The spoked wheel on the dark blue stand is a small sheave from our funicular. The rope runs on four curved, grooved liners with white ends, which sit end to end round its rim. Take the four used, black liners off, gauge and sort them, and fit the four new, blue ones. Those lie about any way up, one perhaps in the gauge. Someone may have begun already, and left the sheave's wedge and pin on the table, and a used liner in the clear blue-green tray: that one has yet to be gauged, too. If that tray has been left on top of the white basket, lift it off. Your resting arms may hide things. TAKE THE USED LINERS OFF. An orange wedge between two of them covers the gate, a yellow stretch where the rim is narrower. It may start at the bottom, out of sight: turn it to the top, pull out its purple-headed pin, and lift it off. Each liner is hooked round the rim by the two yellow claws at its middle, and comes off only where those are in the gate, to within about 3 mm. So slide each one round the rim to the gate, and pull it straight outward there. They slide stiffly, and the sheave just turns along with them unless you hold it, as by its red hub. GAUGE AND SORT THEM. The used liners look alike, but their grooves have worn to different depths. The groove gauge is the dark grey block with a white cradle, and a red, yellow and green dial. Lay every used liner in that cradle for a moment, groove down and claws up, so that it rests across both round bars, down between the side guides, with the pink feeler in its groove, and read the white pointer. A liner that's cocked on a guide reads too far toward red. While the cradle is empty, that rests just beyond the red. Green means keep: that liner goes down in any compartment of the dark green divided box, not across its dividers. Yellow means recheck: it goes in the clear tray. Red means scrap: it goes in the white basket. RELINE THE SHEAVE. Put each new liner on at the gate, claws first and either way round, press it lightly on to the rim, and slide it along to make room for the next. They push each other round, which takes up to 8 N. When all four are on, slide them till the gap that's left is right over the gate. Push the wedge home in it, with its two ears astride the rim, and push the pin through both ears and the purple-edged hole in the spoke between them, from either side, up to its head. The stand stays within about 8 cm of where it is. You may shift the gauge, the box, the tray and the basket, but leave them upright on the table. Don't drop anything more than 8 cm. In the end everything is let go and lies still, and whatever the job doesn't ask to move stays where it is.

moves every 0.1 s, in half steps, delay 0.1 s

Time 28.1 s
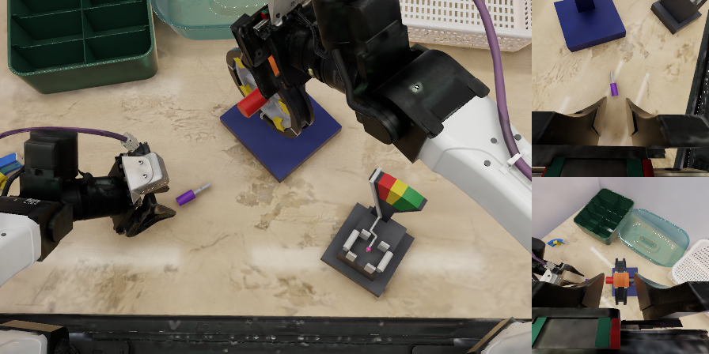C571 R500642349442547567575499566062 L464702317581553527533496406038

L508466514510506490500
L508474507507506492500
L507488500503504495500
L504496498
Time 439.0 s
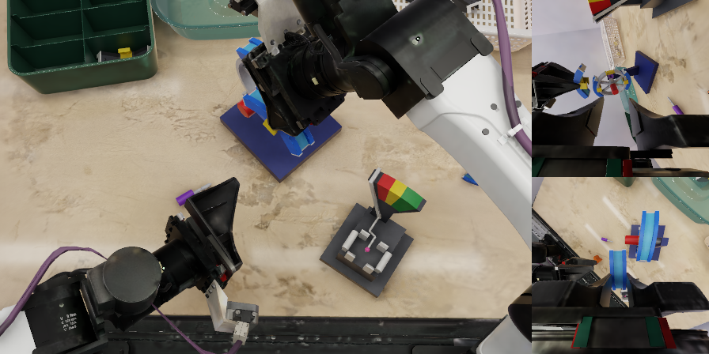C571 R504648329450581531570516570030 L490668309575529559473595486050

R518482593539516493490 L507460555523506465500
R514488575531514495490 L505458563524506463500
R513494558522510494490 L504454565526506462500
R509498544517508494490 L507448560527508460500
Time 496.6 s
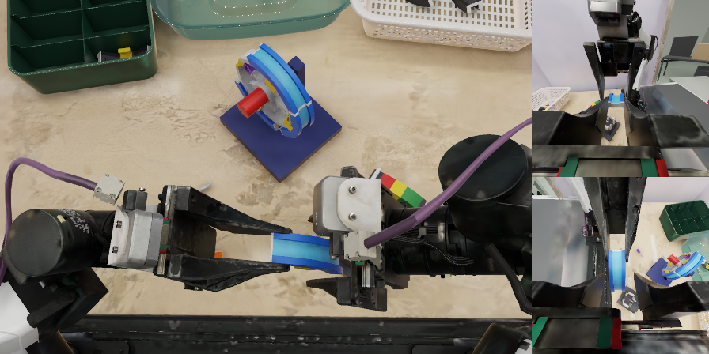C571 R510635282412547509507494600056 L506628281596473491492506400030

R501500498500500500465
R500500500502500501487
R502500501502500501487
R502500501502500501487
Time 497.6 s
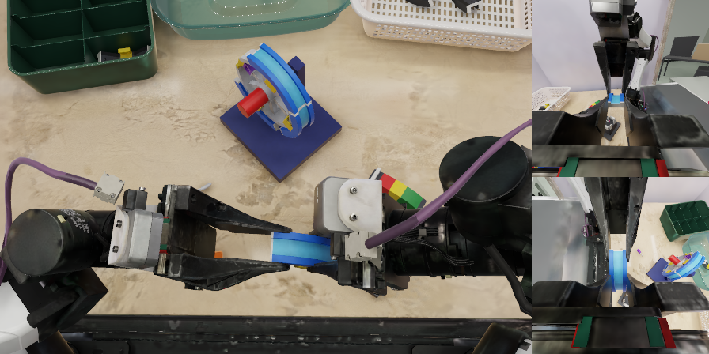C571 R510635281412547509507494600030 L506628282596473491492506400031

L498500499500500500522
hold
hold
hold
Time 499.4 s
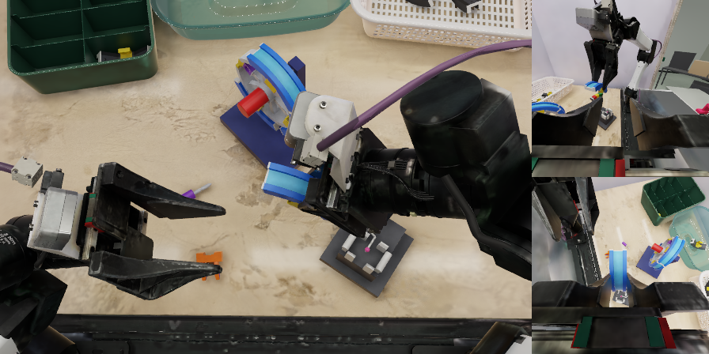C571 R509636300422557526530497595030 L489630285595468501498489401054

R509494581486542488490 L476528534459488490500
R510492575488540489490 L475522536463486488500
R510496579488540489490 L476512549462482485500
R511498580488542489490 L478506559463480483500
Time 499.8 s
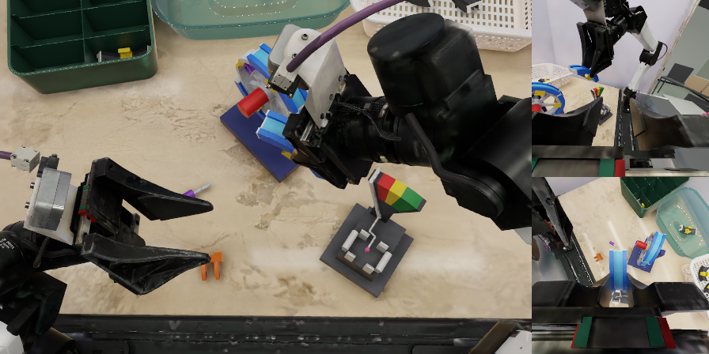C571 R509637313431563536546499589030 L485635289594467511502473404054

R511498578488540489490 L478502561465480484500
R509504581490540490490 L483508566465480484500
R507508580492538491490 L485512565465480484500
R505508584493540492490 L488516569465480484500
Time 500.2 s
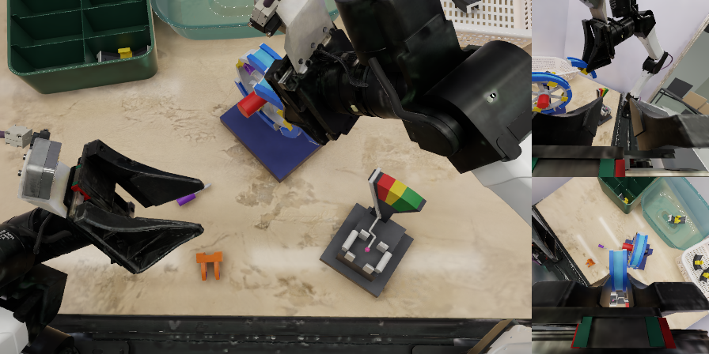C571 R508638326441569543560500580030 L483635297591465523507459409054

R501522582494536494490 L490532577460480486500
R500534576494532494490 L493542584457480487500
R502530557494526494490 L493538568463482488500
R502516540498518499490 L498544563462482490500
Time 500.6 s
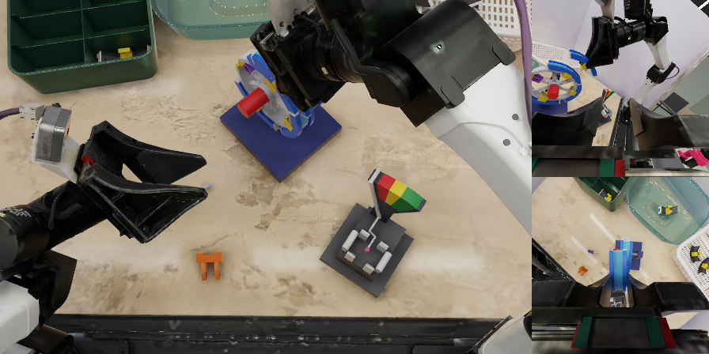C571 R507645338452574547570500571030 L483641307588468536512441420054

R501500526502514501490 L498548559462482490500
R505490515502510504490 L500540548470486492500
R505488512502510504490 L501554549465486493500
R503488511502508504490 L502562548462486494500
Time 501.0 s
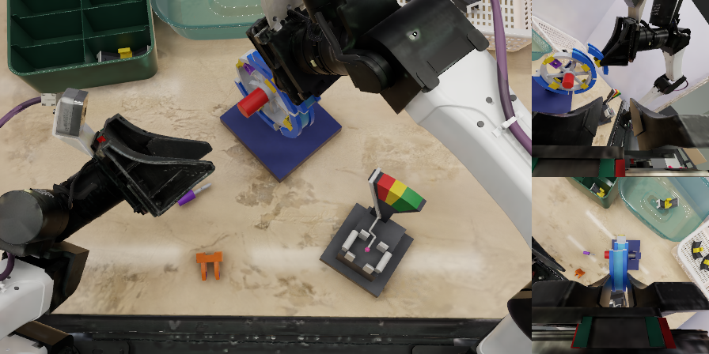C571 R507648341456576547573500569030 L484650316584475548516426434054

R503488511502508504490 L501550538469486494500
R503488511502506504490 L505558540465486493500
R503488511503506502490 L506558541465486493500
R501488510503506502490 L506550538469486494500
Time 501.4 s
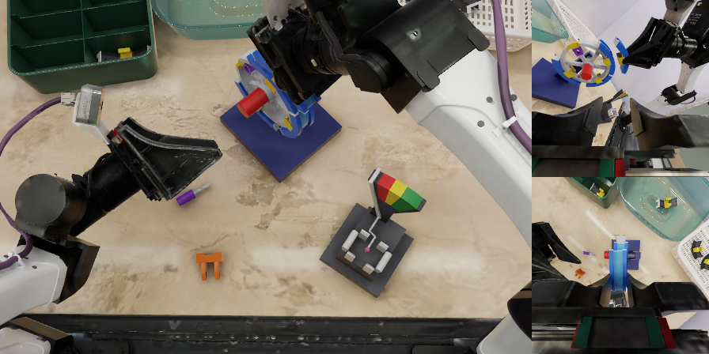C571 R507648341456576548573500568030 L485660322581485556519415451054

R501488510503506502490 L508540542471488495500
R500488507502504504490 L511520541479488492500
R500492504 L513510545481490493500
R499494502 L515510541482490494500
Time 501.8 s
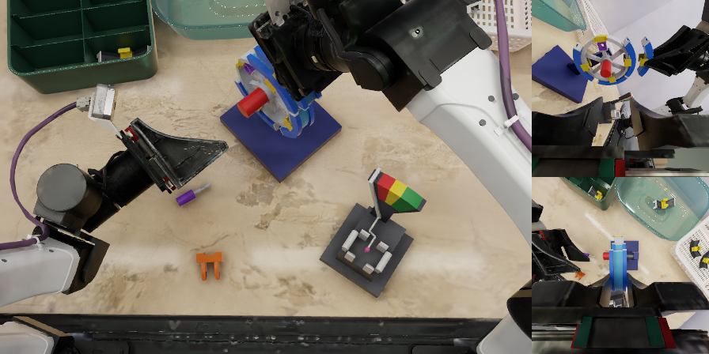C571 R507647342456575549575500566030 L486668327578495562521408466054

R497496501 L512510535484492495500
L510508527488494497500
L509508524490496497500
L510504522492496498500
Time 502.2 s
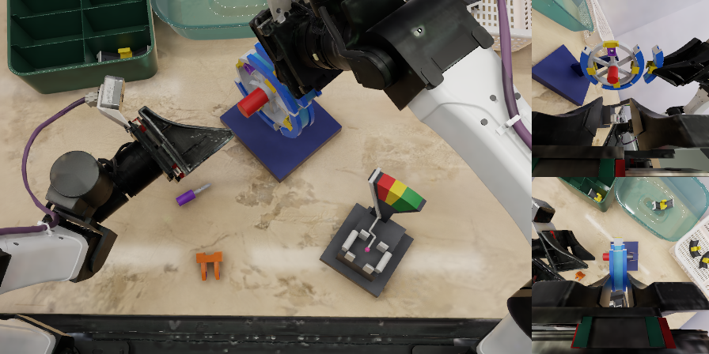C571 R507646342456575550575500566030 L487670331576498565520406474054

L512502523495496497500
L513502521495498497500
L513500521
L511498518
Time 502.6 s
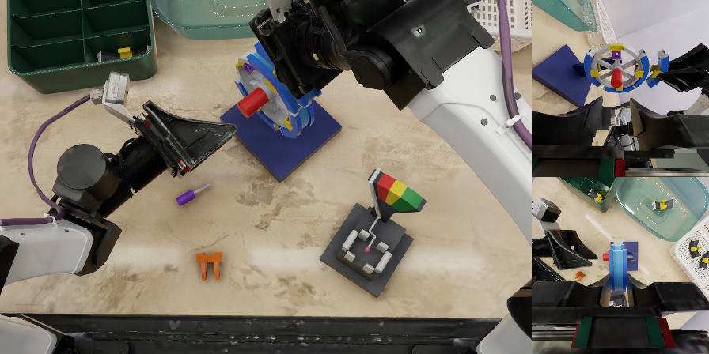C571 R507646342456575550575500566030 L488672333575500566520405477054

L507494511
L507492508
L506492506
L506492506
L506492506
L506492506
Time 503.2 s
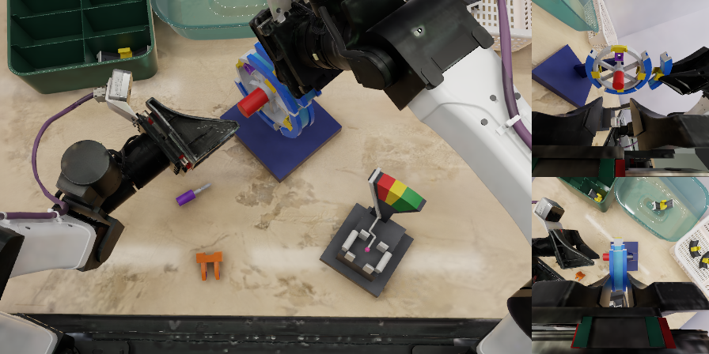C571 R507646342456575550575500566030 L489673335575501566520404479054

L501494505
L501496503
hold
hold
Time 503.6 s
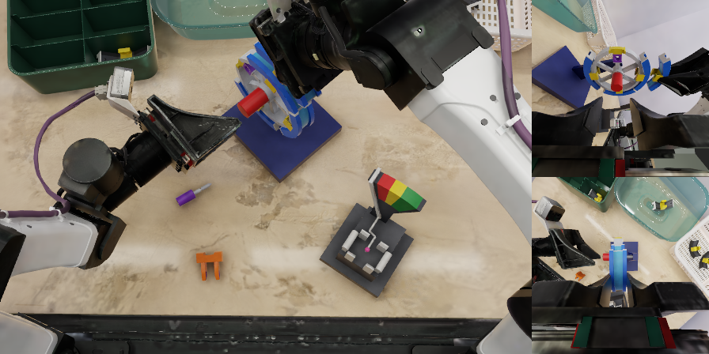C571 R507646342456575550575500566030 L490672336575500566519404478054

L502500504499498502500
L505502507
L518502517
L526506527500498504500
L524510523
L523510520
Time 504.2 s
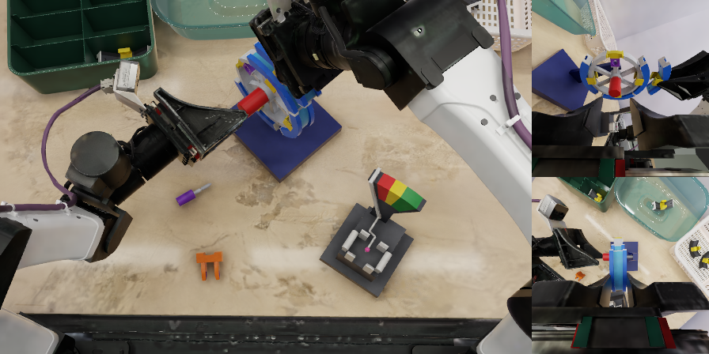C571 R507646342456575550575500566030 L492671338575500566519404478054

L518510517498500503500
L520508518
L519508515
L515508511
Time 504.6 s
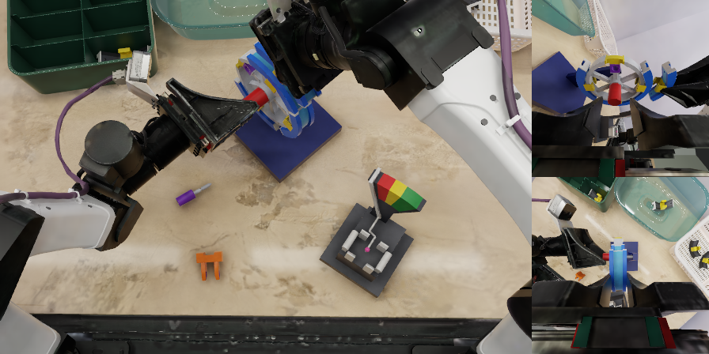C571 R507646342456575550575500566030 L496671341575500566519404478054

L514506508
L513508510500502504500
L515508511
L510508506
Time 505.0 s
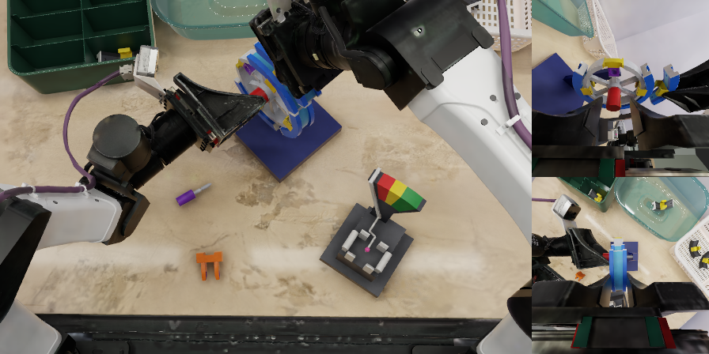C571 R507646342456575550575500566030 L498671343575500566519404478054

L508508502
L506508501
L503508502
L503508502
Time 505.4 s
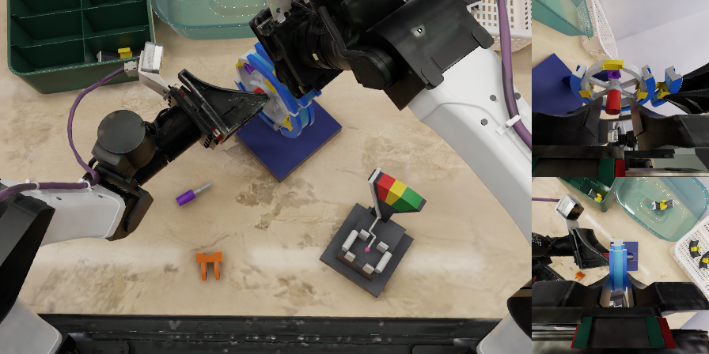C571 R507646342456575550575500566030 L499671344575500566519404478054

L500510500
L500510500
L501508498
L501508498
L501508498
L500506500
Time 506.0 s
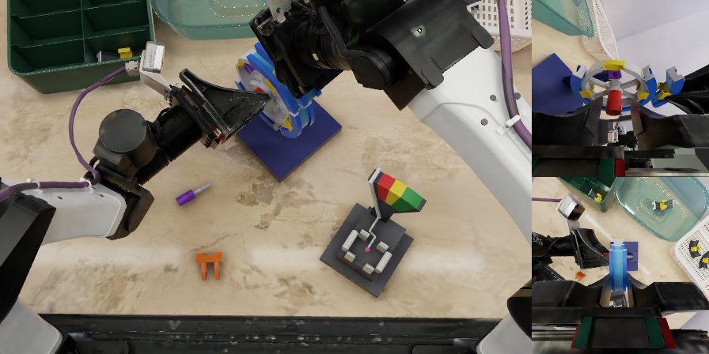C571 R507646342456575550575500566030 L500671344575501566520404478054

hold
hold
hold
hold
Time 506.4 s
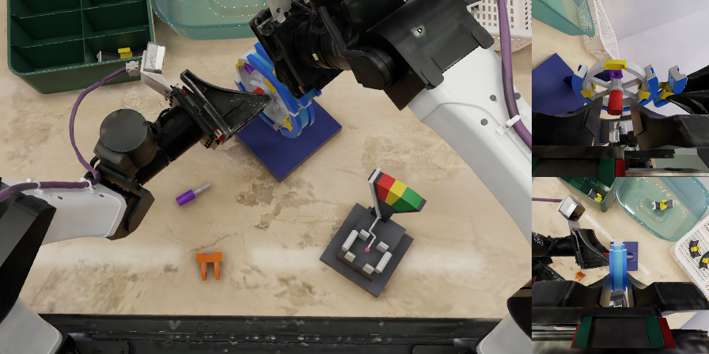C571 R507646342456575550575500566030 L500672344576501566521405478054

hold
L500500500501500498460
L500498500501500498460
L500498500501500498466
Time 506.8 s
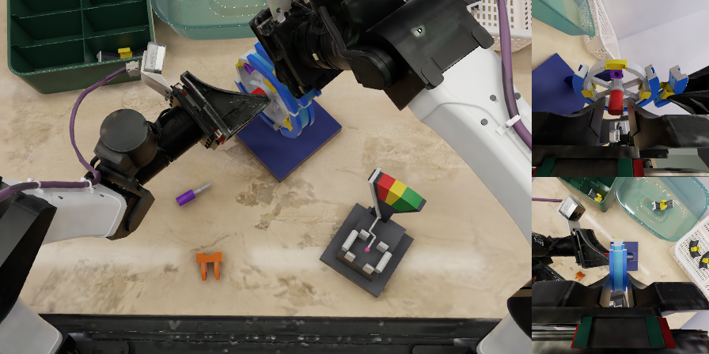C571 R507646342456575550575500566030 L500672344576502566521405478043

L498498499501500498486
L498498499501500498486
L498498499501500498486
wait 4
L497504501509500508490
L496510502520498518490
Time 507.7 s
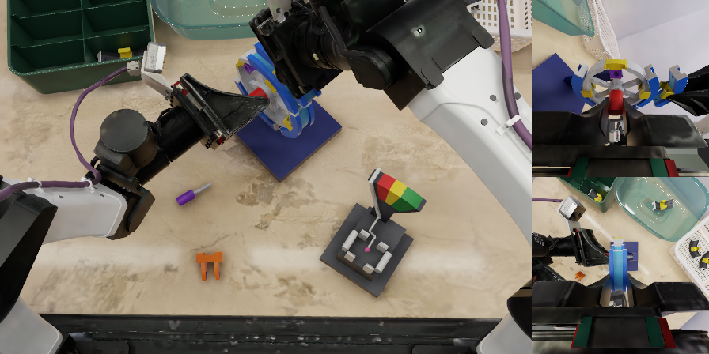C571 R507646342456575550575500566030 L500672344576501565521405477024

L495512504531498530490
L492514507538498538490
L492514507561496558490
L492514507581496579490
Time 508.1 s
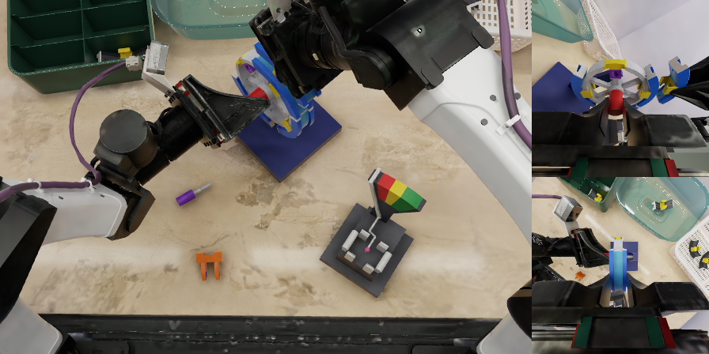C571 R507646342456575550575500566030 L500672344576500565530412464024

L491510508579494578490
L490506510569494568490
L490506510575494574490
L491506508588494583490
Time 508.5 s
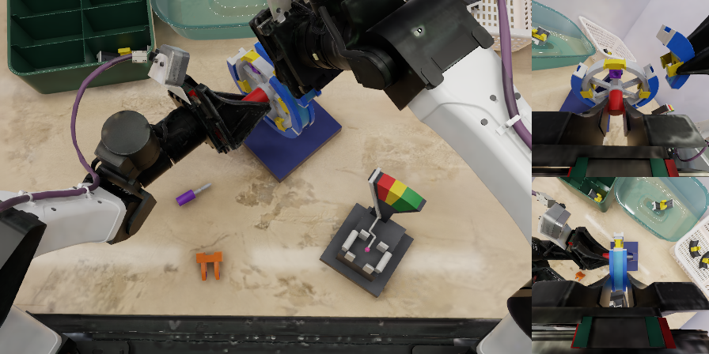C571 R507646342456575550575500566030 L500672344576500565553444437024

R499498502 L490500510584492579490
R498498503502500501490 L490494510574492568490
R493502508503500502490 L490494510573492565490
R489510512505500503490 L491494508577492567490
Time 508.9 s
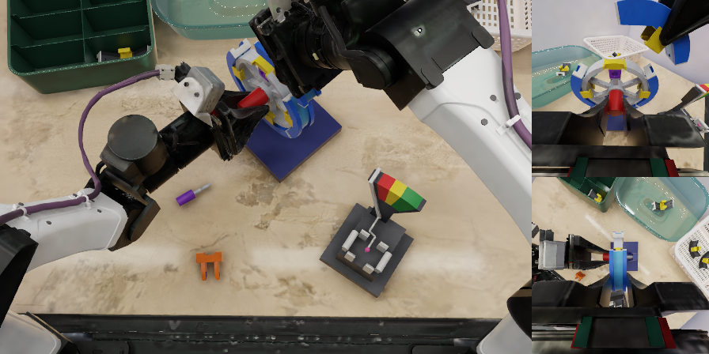C571 R507646342456575550575500566030 L499672344576501565564491424024

R490510510 L491494508561494551490
R494522506 L493494505542494536490
R500526500498500496490 L496496502524496518490
R501530498 L498496499515496511490
